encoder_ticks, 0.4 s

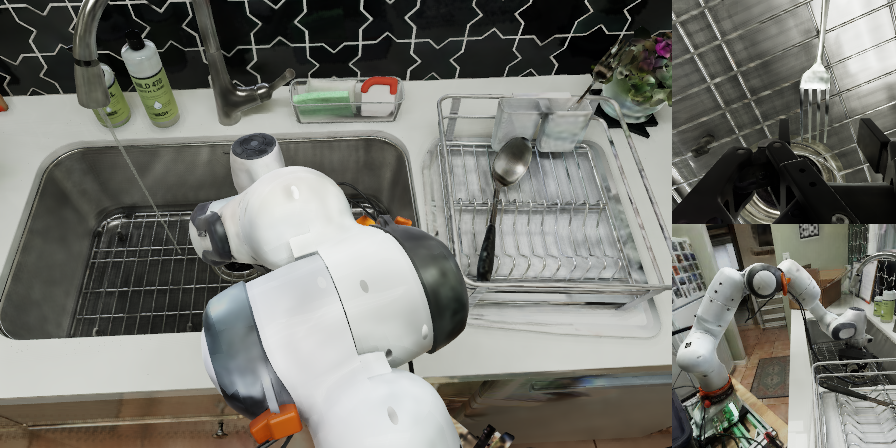R joints -30 40 1 -103 1 143 -51, 561 -307 -164, -3 2 -100, -35 94 3, 53. Camera 129 -10 764, 36 -40 -84, -75 -66 -1
1711,2503,2060,871,2057,3673,1471,53

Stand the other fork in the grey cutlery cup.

1736,2503,2044,868,2043,3681,1506,54
